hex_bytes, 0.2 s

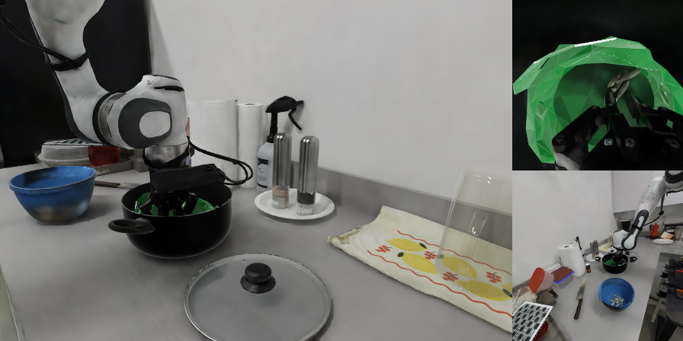R -185 348 643, 0 100 0, -80 0 -60, 24. Camera 368, 1 29 96, 100 -2 0

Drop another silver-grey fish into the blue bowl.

839803800800800800BA7
